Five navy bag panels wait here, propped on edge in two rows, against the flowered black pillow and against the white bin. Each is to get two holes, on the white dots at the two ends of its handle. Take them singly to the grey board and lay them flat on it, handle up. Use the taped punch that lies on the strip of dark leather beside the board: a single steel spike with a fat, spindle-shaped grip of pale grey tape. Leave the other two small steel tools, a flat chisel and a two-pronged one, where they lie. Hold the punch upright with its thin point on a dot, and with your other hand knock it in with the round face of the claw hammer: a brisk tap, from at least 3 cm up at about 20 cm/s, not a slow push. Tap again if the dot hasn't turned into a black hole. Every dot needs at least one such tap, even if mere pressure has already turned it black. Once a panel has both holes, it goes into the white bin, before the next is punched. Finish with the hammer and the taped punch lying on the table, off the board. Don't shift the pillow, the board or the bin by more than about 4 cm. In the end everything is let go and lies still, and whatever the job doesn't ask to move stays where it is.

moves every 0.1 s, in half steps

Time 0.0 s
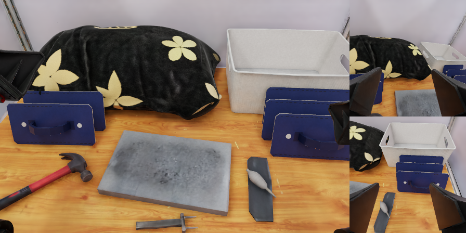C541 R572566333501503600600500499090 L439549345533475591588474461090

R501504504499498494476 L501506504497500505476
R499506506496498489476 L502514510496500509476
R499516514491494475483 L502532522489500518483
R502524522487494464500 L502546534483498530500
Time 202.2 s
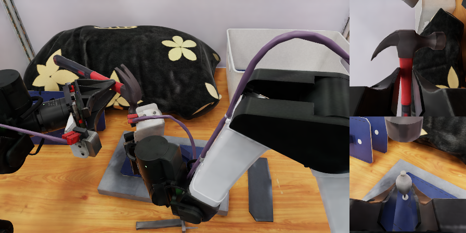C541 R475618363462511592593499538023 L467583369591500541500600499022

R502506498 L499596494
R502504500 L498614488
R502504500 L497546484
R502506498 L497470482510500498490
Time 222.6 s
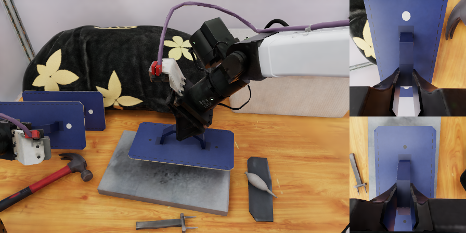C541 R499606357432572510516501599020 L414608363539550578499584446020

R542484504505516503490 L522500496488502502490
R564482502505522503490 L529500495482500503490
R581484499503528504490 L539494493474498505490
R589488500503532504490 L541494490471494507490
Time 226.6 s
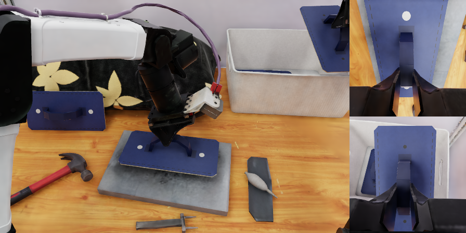C541 R604569419498544590600500502020 L496617360533593486481492402020

R561498597509528502490 L489546484493498507490
R549504601506522501490 L487538484493498507490
R534516597502518502490 L487530484495500507490
R524526595498514502490 L489524484495500507490
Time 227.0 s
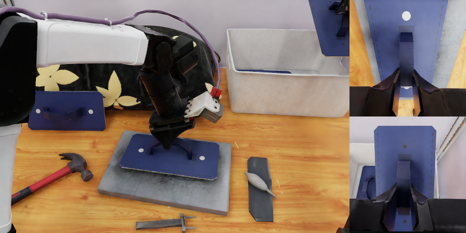C541 R611566433504539592600500495020 L496620360533593486481492402020

R514550575493510503490 L487524482494500509490
R507574558487508505490 L485522483494498509490
R504602532481508506490 L485522483494498509490
R506616519480510504490 L485518483496498509490
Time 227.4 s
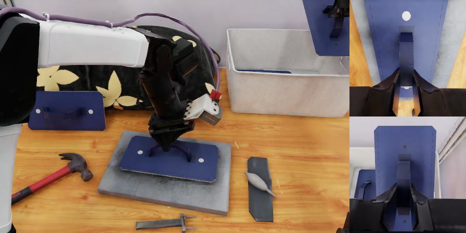C541 R612572440504543590600501495020 L495621359532594485481490402020

R504620511480510502490 L490512488497500507490
R502628510480508502490 L495506493
R503630514480508500490 L497502496
R505628517482506499490 L497502496
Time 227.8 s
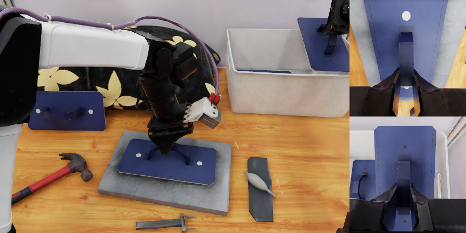C541 R612586439504552585600503494020 L495622358531594484482489402020

R505632517479506498490 L495502497
R505636515475506498490 L496502499
R505636513473506497490 L496502499
R502638510469504498490 L496502499
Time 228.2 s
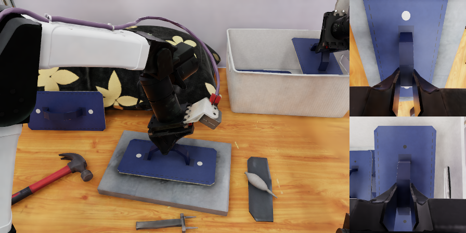C541 R612602440504562579600504492020 L495622358530594484481489402020

R501626506469504498490
R503606506473504497490
R502588502477504496490
R502576502481504495490
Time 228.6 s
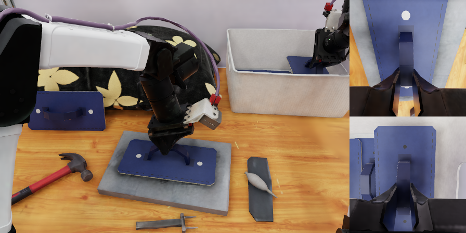C541 R612614440503570571600504492020 L495622358530594484481489402020

R500570500485504495490
R498566500489504494490
R498562500489504496490
R498560500491504496490
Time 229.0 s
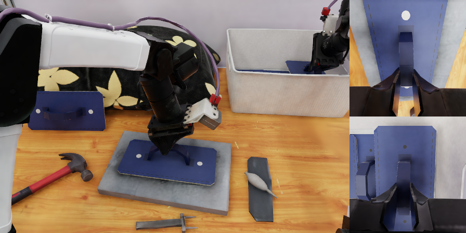C541 R612617440503572569600504492020 L495622358530594484481489402020

R498564500491504496490
R500566500491504496490
R500568500491504496490
R498572500491504496490
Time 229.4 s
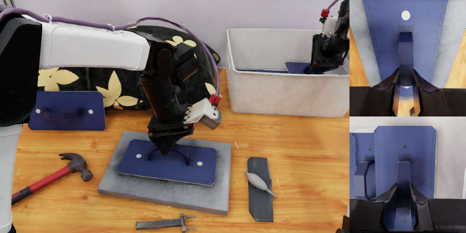C541 R612619440503573569600504492020 L495622358530594484481489402020

R498570502493504495490
R500564502493504495490
R501556504495502495490
R501552504495502495490
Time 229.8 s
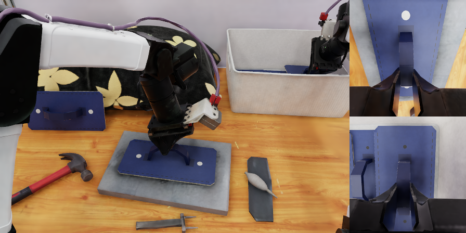C541 R612621439503573568600504492020 L495622358530594484481489402020

R499550504495502495490
R499550504495504495490
R498548502493504497490
R500534498495502497490
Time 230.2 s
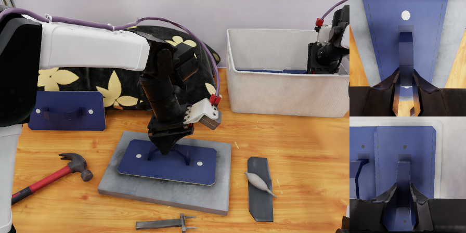C541 R612626440504574567600502491020 L495622358530594484481489402020

R502512500
hold
R501498496
R501498496
R501498496
R501498496
R501498496498502500540 L500500500500500500540
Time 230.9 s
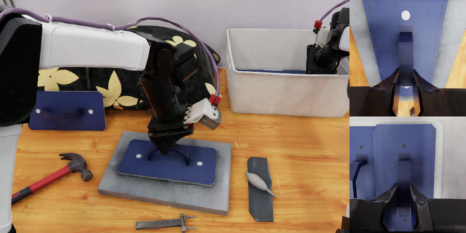C541 R612627440505574567600502491020 L495622358530594484481489402020

R501498496498502500540 L500500500500500500540
R501498496498502500540 L500498500500500500540
R498496498500500502510 L504496501500500498510
R498496498500498502506 L504496501500500498506
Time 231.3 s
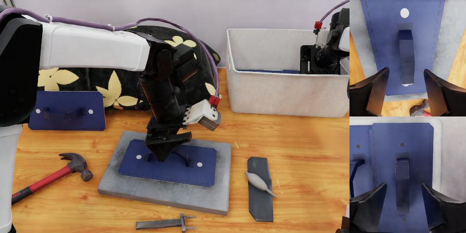C541 R613628440506575566600500490064 L494623358529594484482489402064

R496496499 L506496501
R496492501 L506496501
R498492500 L507496503
R498492500 L507496503
R497476494 L507490503
R498462488 L507484503
R496434476 L507474503
